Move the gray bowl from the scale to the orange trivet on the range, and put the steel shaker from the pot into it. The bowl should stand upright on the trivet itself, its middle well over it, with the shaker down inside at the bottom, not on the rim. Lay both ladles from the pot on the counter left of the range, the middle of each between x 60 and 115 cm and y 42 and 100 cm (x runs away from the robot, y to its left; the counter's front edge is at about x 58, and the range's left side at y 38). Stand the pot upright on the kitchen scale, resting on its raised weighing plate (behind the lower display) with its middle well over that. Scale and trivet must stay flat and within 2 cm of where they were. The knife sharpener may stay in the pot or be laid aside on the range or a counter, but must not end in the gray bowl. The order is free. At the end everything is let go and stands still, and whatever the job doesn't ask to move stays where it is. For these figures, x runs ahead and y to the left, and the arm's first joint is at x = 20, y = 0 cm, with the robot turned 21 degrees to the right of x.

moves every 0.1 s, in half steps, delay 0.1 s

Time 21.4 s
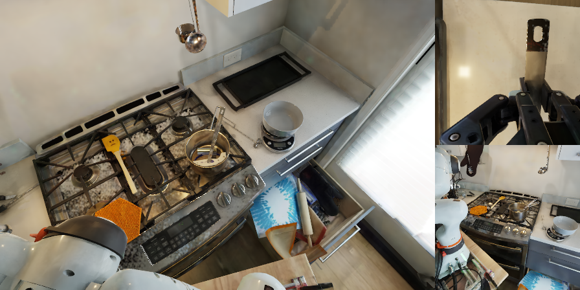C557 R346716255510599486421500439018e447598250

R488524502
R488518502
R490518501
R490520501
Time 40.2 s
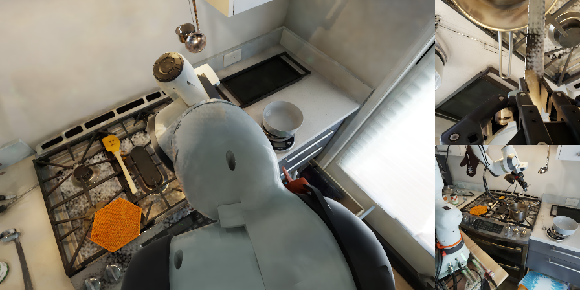C557 R484657386513589544402503522018e508558252

R436516433491486499490
R447512442493488498490
R445514440491488499490
R442514437492488501490
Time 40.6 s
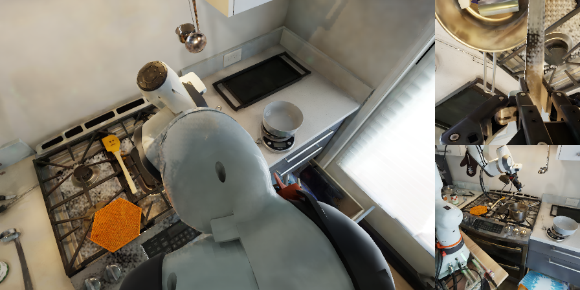C557 R474661377511591541401505515018e508558249

R436518433492486501490
R447514442494488500490
R445514440492488501490
R442514439491488499490
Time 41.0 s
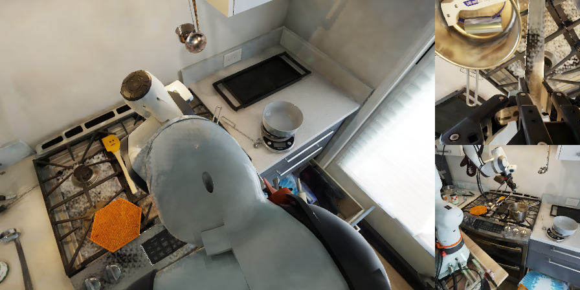C557 R465664370509592538401506509018e507557248

R436516435491486499490
R446512444492488501490
R446514444492488501490
R445514442492488501490
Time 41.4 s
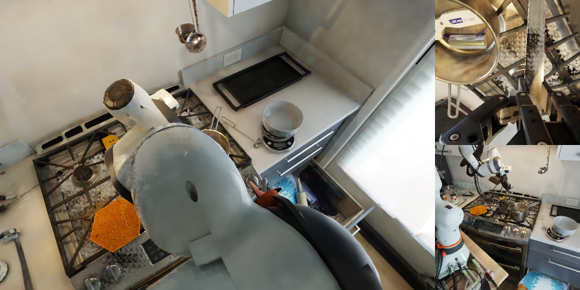C557 R456666363507594535400507502018e506557247

R437516436491486499490
R447514446493488498490
R444514445491488499490
R442516445492488501490
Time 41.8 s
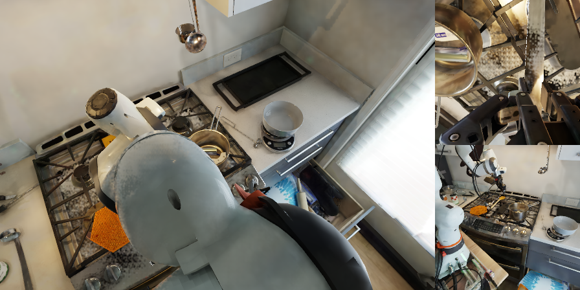C557 R446669355506595531400508495018e504557246

R436520441492486501490
R447518452494488500490
R444522451491488499490
R441524450491488499490
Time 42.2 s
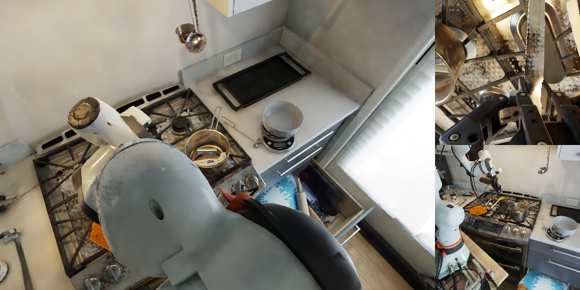C557 R437671346504596528401507488018e503557245

R432526446489488499490
R442522458491490499490
R438522459491488499490
R434522460491488499490
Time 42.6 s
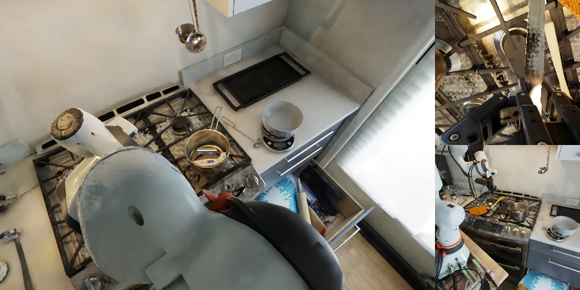C557 R428675337502597523402507481018e500558246

R425522457491486499490
R436520466491490499490
R433520463491490499490
R431522462491488499490
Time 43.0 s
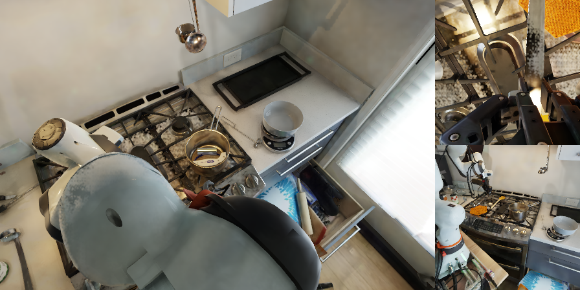C557 R419678329502598519404507474018e497559247

R423524458491486499490
R434520465491490499490
R431522464491490499490
R429522462491488499490
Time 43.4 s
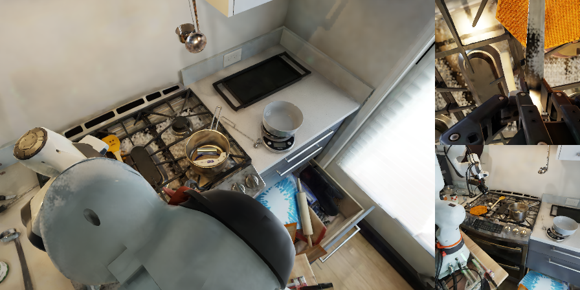C557 R409681322501599515405506468018e493560248

R421524458491488499490
R432520465491490499490
R429522464491490499490
R429524462491490499490
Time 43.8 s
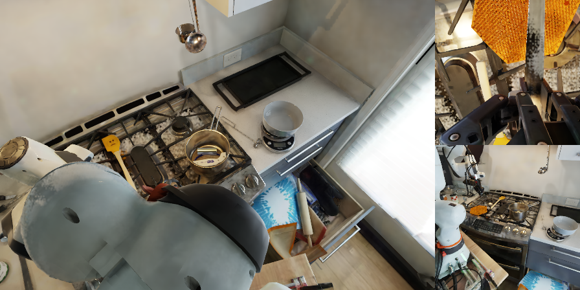C557 R400684314500599511408505462018e489562250

R421526458491488497490
R432524465493490498490
R429524464491490499490
R427526463491492499490
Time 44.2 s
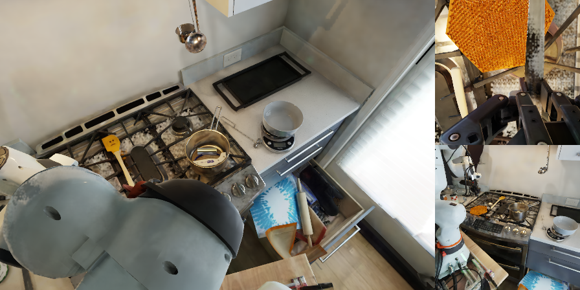C557 R391687307501600507410504456018e484565252

R421528458491492499490
R430526466493492498490
R427528465493494498490
R424530462493494498490
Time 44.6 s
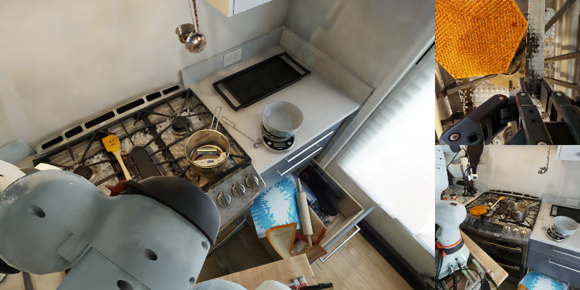C557 R383689300501600504413503451018e479568254

R419532457493494498490
R430528466
R427530465496498499490
R425532464497500499490
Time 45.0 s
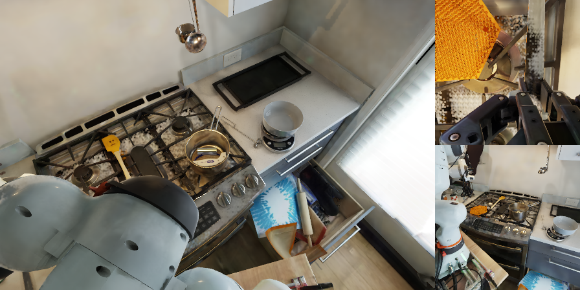C557 R373693293501600501415501447018e473572256

R417534458497500497490
R428530467
R429532471499502498490
R431536476499502498490
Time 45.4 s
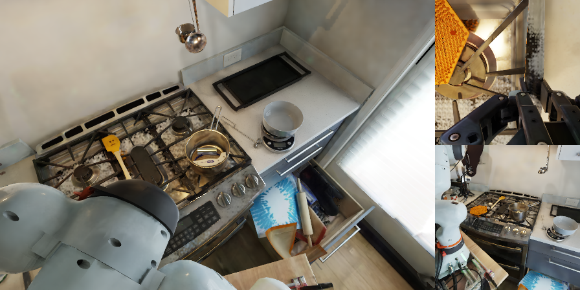C557 R364696286501600499417500445018e467577257

R431542481499502498490
R429550481499500498490
R429560489
R429568496
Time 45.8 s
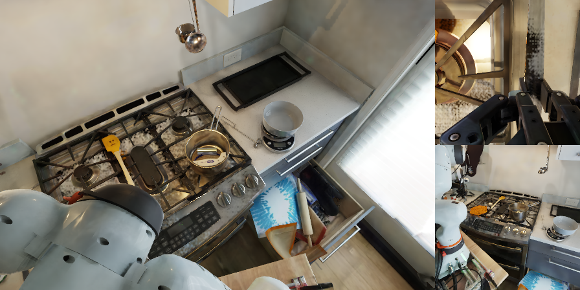C557 R354702280501600495418498443018e460585258

R435576508
R441580519505502496490
R457562524507502496490
R464558533508504498490
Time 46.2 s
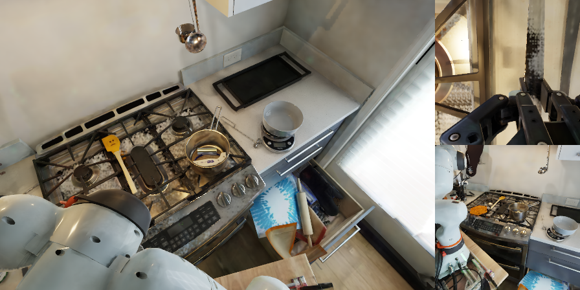C557 R348710279501600494418497442018e454592259

R469554535508504498490
R474550536510502497490
R475548533510502497490
R478544530510500497490
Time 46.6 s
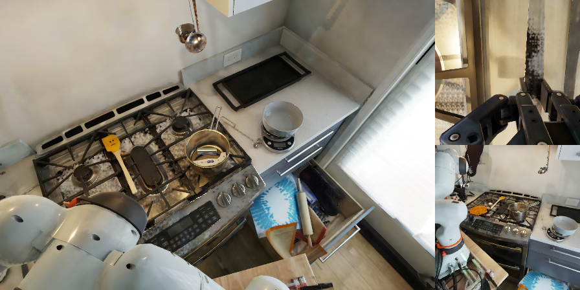C557 R345716282501600493418497444018e451599261

R482538527510500497490
R485534526510500497490
R487532525510500497490
R487530523510498497490
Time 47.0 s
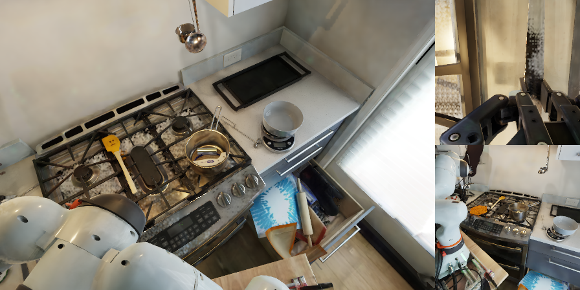C557 R344720283501600493417497444018e449603262

R487530523510498497490
R488526523510498497490
R492522521510498497490
R494518521510498497490
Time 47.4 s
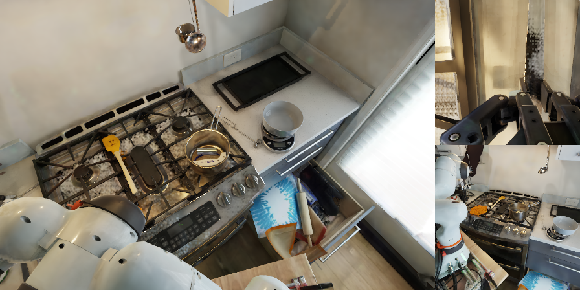C557 R342722284501600493417496444018e448605262

R495514518510498497490
R497512518510500497490
R497512518510500497518
R498512513508500498518
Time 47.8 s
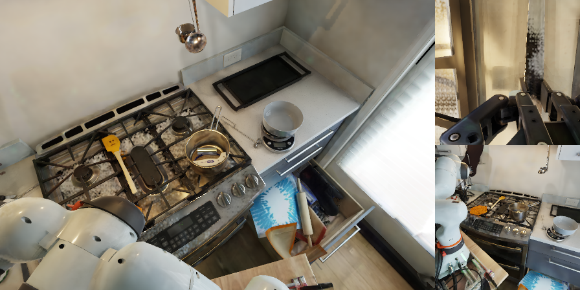C557 R342723285501600495418498443018e447606262

R498510507506502498518
R499506503504502499510
hold
hold
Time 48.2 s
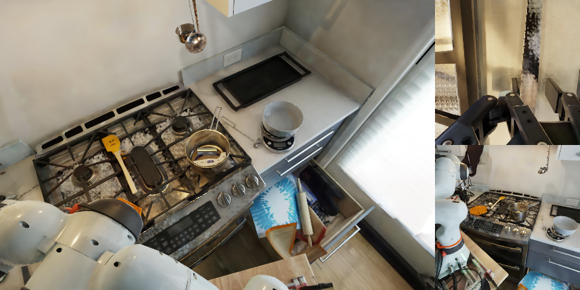C557 R342724286502600497418500443036e447607261

hold
hold
hold
hold
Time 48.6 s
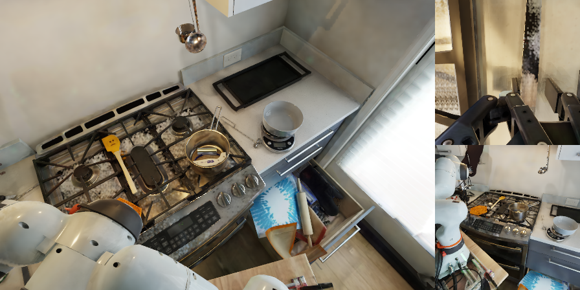C557 R342723286502600498418500443035e447605260

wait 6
R509468489
R516438478
R530406469
R544384462
R566382470499498498500
R584390481499496496500
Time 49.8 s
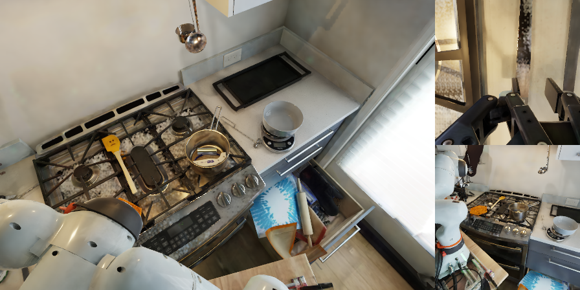C557 R344709284502600500418501443035e451597259

R596414496497494497500
R599436506497494499500
R602458517497490499500
R602470523496488499500
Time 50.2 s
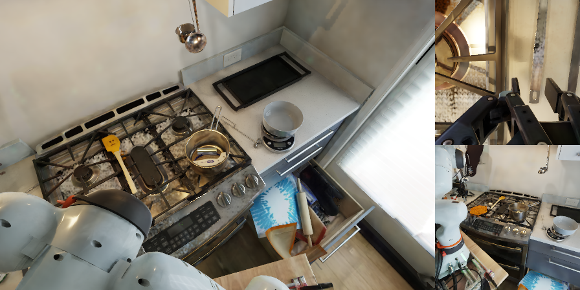C557 R354700287504600501419504442035e458586258

R600474528496486501500
R576480521497488505500
R574480520497488505500
R575480522497488505500
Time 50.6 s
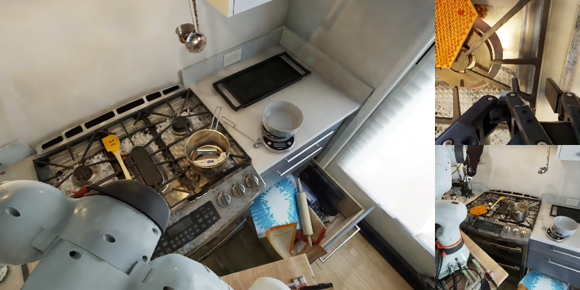C557 R366697294506600502422507438035e465579258

R580478526497486505500
R568480522498488507500
R571480525500486506500
R574480526500484506500
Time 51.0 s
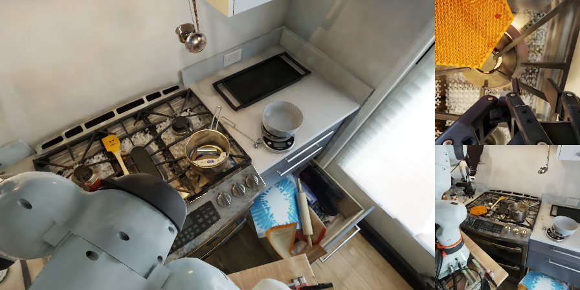C557 R378695300507600504426508434035e472574258

R580478533502482506500
R568480526500484506500
R571480529502484506500
R573480531504482505500
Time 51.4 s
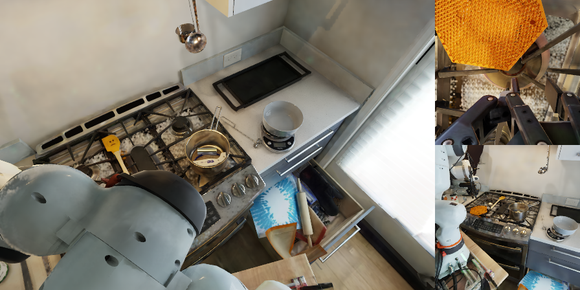C557 R387693306508600505429509430035e477570257

R579480537504480505500
R567482531504482505500
R570482534504480505500
R573482535506478504500
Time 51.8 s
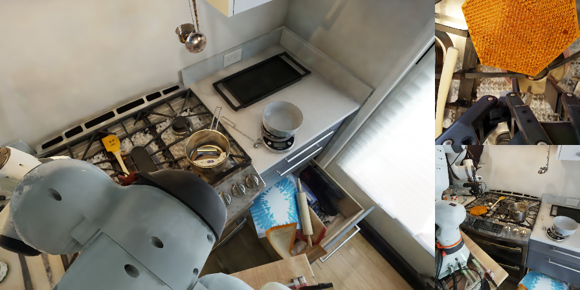C557 R397692312508599507435511425035e482567256

R578480540508476504500
R567482533508480504500
R569480536508478504500
R571480538508478504500
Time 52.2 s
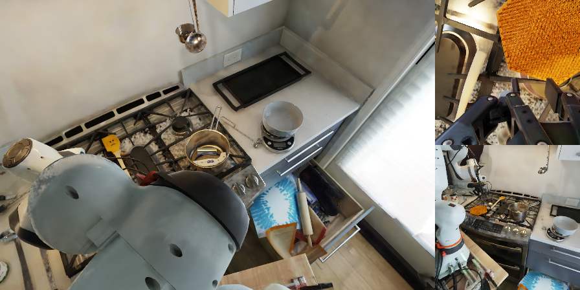C557 R407690319508599510441512420035e487564255

R579480543509476503500
R567482537509478503500
R569482536509478503500
R569480538509476503500
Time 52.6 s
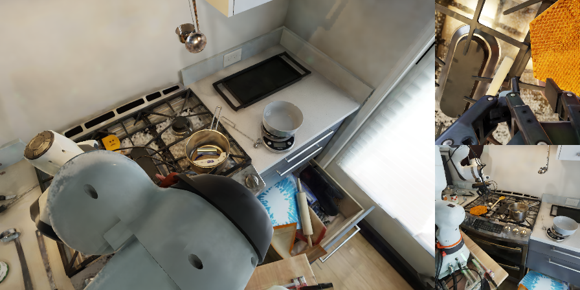C557 R419688326508599513449515415035e492562253

R578480544509474501500
R566482535507478502500
R567482537509478503500
R567480539509476503500
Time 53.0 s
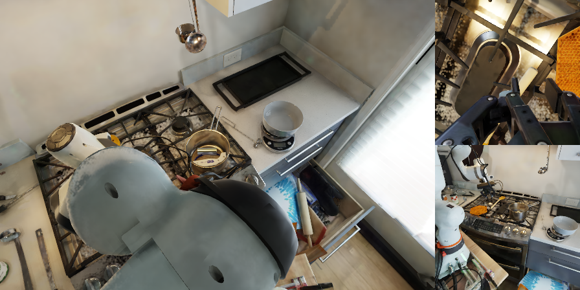C557 R428687332508598516456518412035e496560251

R576480545509474503500
R564482536509478503500
R565480538509478503500
R567480539509476501500
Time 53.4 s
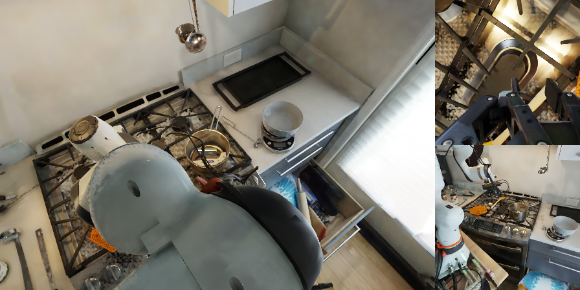C557 R438685339507598519464520409035e499559250

R573478543511474501500
R562480536509478501500
R565482538511478503500
R566482540511478503500
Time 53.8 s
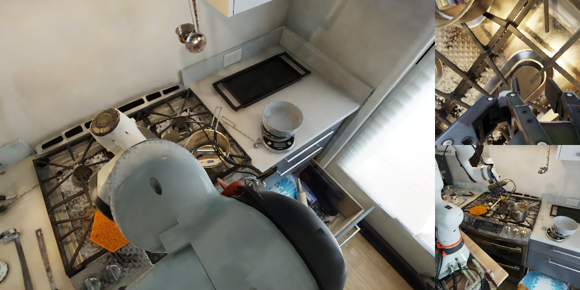C557 R448683346506597522472523407035e502558249

R574482545511476503500
R562482536509478501500
R563484538509478501500
R564486540509478501500
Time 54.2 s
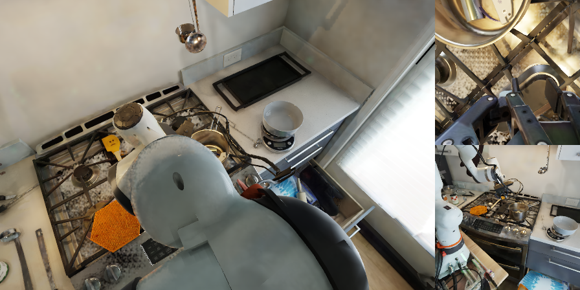C557 R459682353505597525481526405035e505558249

R570488547509478503500
R559488538509482503500
R559492540508482504500
R559496540508482504500
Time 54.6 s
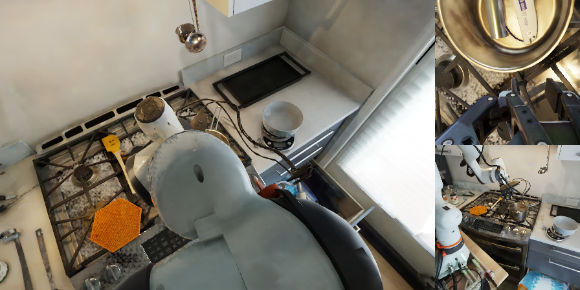C557 R470681359505596528489529405035e507558250

R561498545508482504500
R554500541508484506500
R547504539508486506500
R537506536506488504500
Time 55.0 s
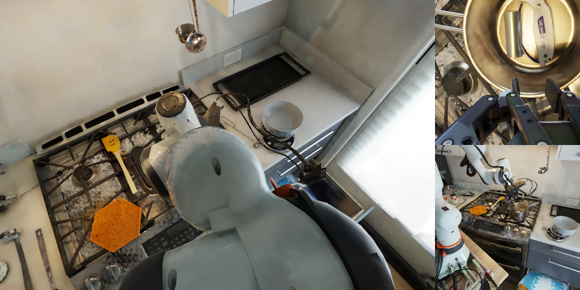C557 R480681365503595531496531405035e508558251

R532506534506488504500
R528504533506490504500
R521502533506490504500
R516500530506492504500
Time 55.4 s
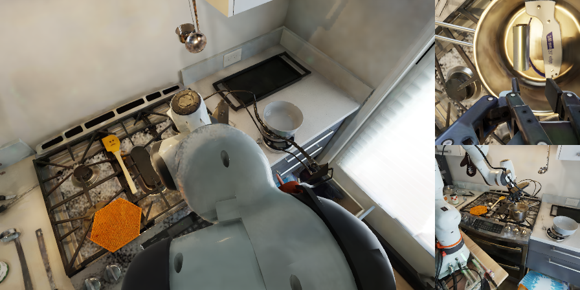C557 R485682368502595531499531405035e509558252

R512498532508494504500
R512498530508494504500
R512498530507494502500
R514498529505494503500
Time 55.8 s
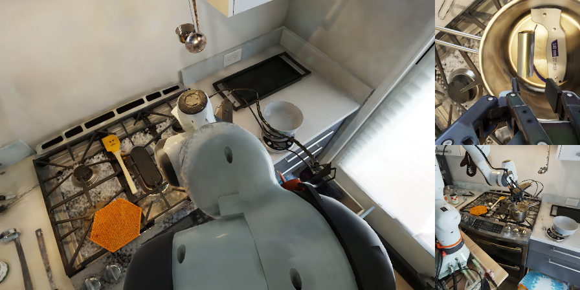C557 R487682369501595532501532405035e509559253

R509498529506494504500
R504498526506496504500
R501498523506496504500
R498498520505496503500
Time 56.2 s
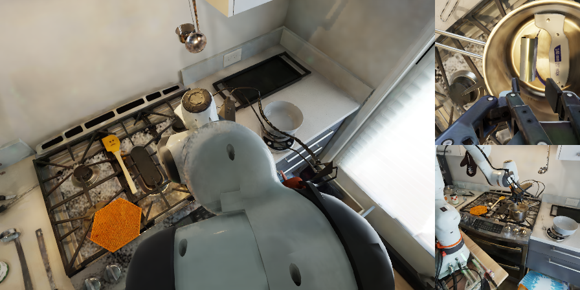C557 R489682370501595532502532405035e509559254

R497496518505496503500
R497496518506498504500
R499498515
R499500511
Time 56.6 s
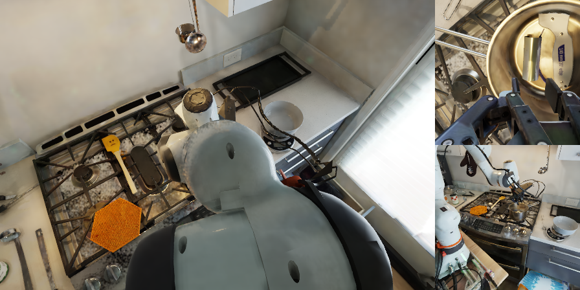C557 R489682372499594534502534406035e509559255

R500500506
hold
hold
R497498497
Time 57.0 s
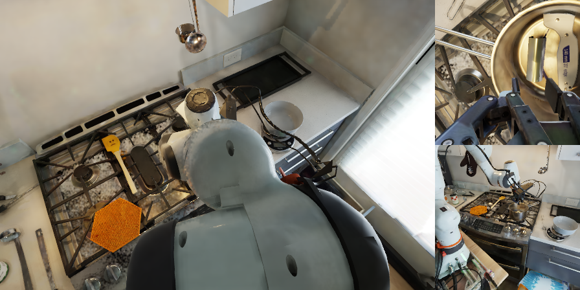C557 R489682373499594534502534406035e509559255

hold
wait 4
R500530500
R501558504
R500588506
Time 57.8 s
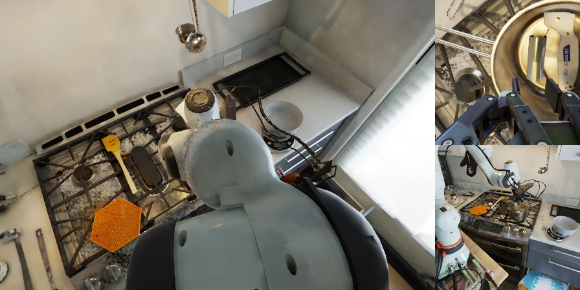C557 R489685374499594535502535406035e508561258

R501584504
R500590506
R501592508
R500596513
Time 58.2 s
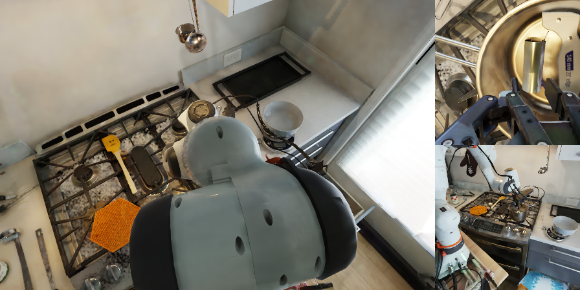C557 R489696374499594534502534406035e506564265

R500576513
R498558520
R496540527
R496530527
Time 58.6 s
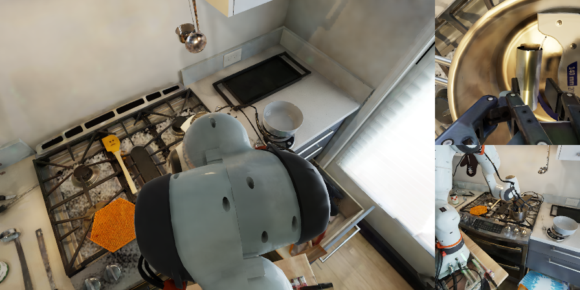C557 R489706375499594534502534406035e504568273

R495528523
R497528516
R496530512
R497526509
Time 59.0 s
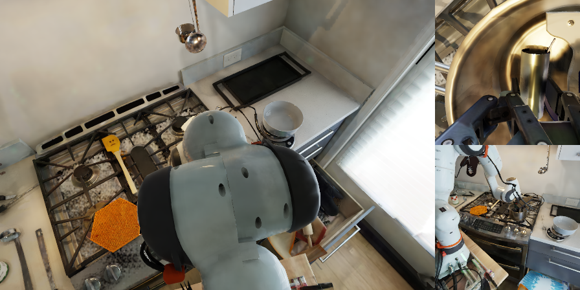C557 R489710377499594534502534406035e504571276

R497522509
R498514507
R498508507
R497506505
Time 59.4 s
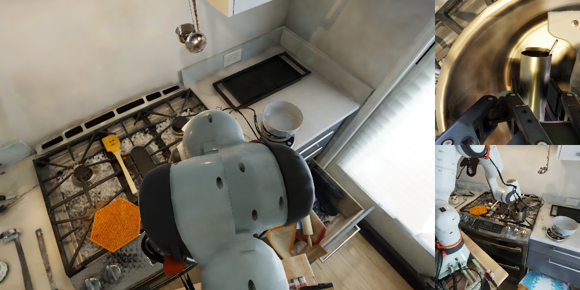C557 R489712377499594534502534406035e503572278

R497506503
R497506503
R497506503
R499506503500502500464
R498506501499502498464
R498506501499502498467
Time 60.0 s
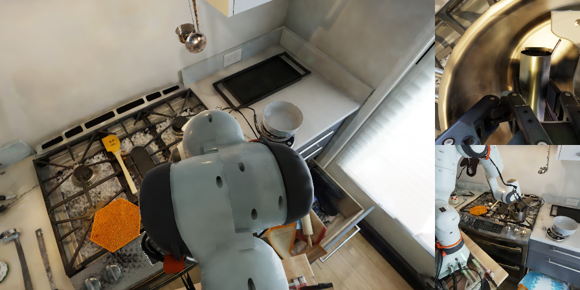C557 R489712378499594534502535406030e503573278

R499506498499500498470
R499506498499500498470
R501506496497500499470
R501506496
R501506496
R501506496
R501506496
R501488491
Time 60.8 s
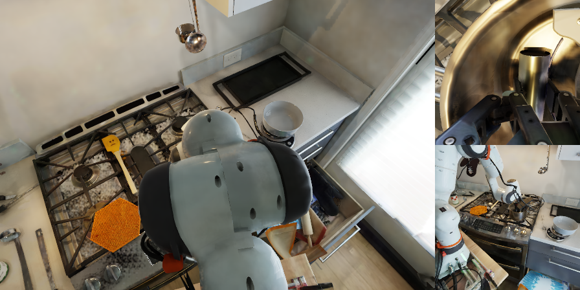C557 R489712378499594535502535406030e503573278

R501470485
R502442480
R503414476
R503384478
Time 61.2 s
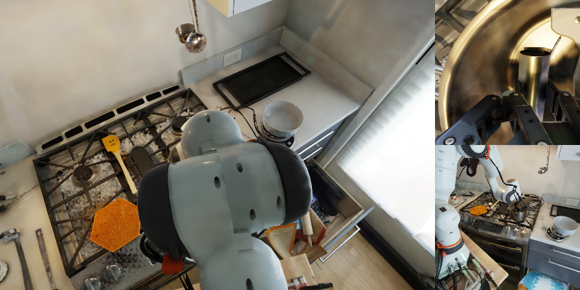C557 R488711378499594533502533406030e503571276

R506360479
R507350477
R508348472
R508358468
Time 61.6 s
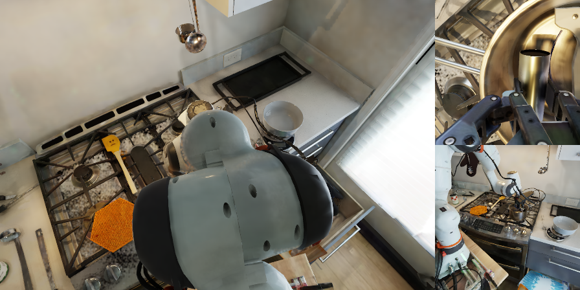C557 R488695378499594533501533406030e505565268

R510368465
R508404468
R509434470
R508460472
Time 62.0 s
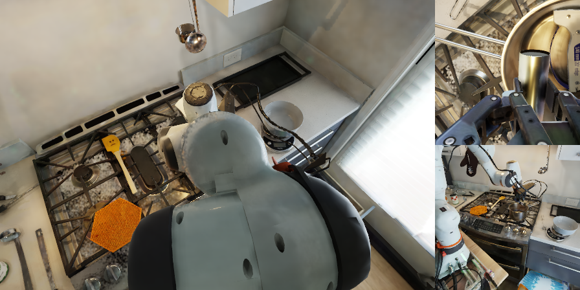C557 R488681377499594533501533406030e508561259

R507474477
R508478479
R506474481
R507474483
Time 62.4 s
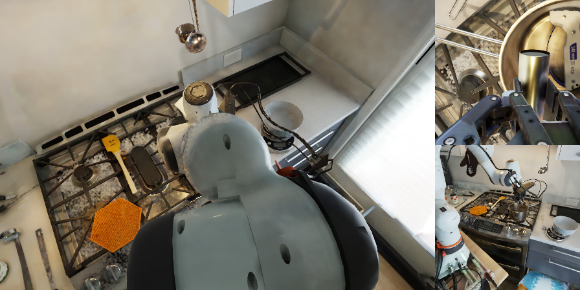C557 R488681376499594533501533406030e508560257

R506476487
R506484492
R505494496
hold
